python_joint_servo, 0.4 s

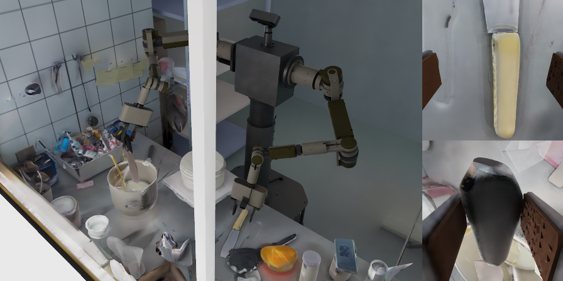R joints -2 57 -86 -118 -78 -13, 676 -318 295, 46 -11 -88, -82 32 -47, 38. L joints 23 51 -93 -62 68 -75, 539 303 82, 20 -4 -98, 27 -96 10, 77. Camera 1584 1051 1366, -61 -55 -56, -67 74 0
right.servo_j([-0.043, 0.990, -1.507, -2.067, -1.359, -0.234])
right.gripper.move(0.038)
left.servo_j([0.404, 0.882, -1.619, -1.089, 1.184, -1.305])
left.gripper.move(0.077)

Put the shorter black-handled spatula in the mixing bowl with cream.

right.servo_j([-0.049, 1.059, -1.437, -2.075, -1.401, -0.253])
right.gripper.move(0.000)
left.servo_j([0.409, 0.919, -1.571, -1.102, 1.205, -1.289])
left.gripper.move(0.075)
